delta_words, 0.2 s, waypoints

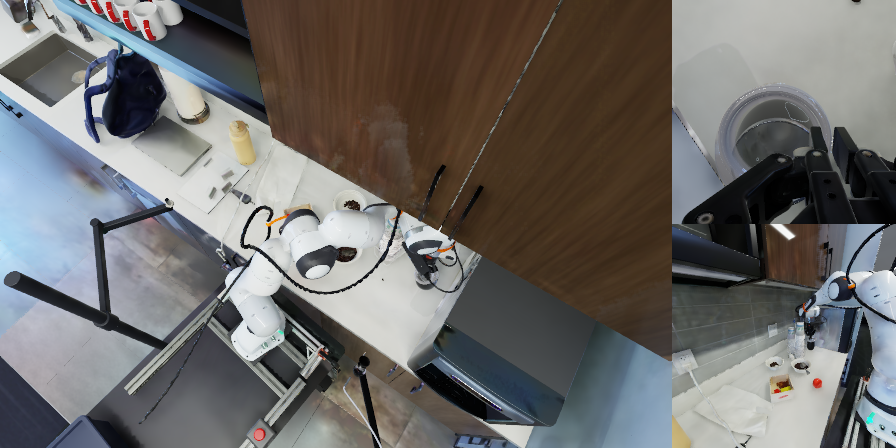R 332 1450 553, -11 99 -6, -43 1 90, 9. Camera 1602, 0 89 45, 100 0 0

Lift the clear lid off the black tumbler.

R left 52 up 2 near 22 tipnear 1 ccw 14 tipright 2 close 9
